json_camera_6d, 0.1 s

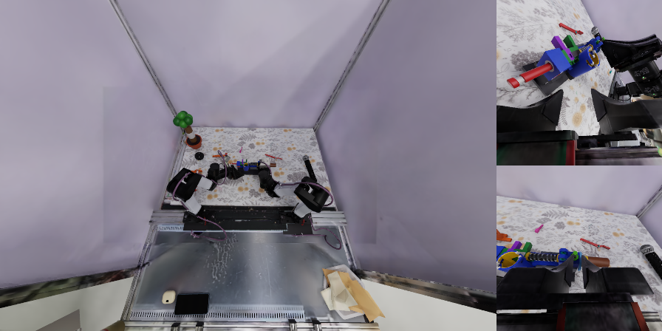R 106 -12 982, 2 -80 60, 99 -6 -12, 20. L -56 52 1005, 85 -29 44, 49 11 -87, 60. Camera 972, 0 -50 -87
{"right": {"position": [0.106, -0.012, 0.982], "rotation": [-0.128, -0.594, -0.794, 0.992, -0.057, -0.117], "gripper": 0.020}, "left": {"position": [-0.056, 0.052, 1.005], "rotation": [-0.208, -0.949, -0.235, 0.487, 0.108, -0.867], "gripper": 0.060}}

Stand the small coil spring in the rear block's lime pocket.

{"right": {"position": [0.101, -0.032, 0.954], "rotation": [-0.056, -0.547, -0.835, 0.998, -0.004, -0.064], "gripper": 0.020}, "left": {"position": [-0.056, 0.052, 1.005], "rotation": [-0.207, -0.950, -0.235, 0.486, 0.109, -0.867], "gripper": 0.060}}
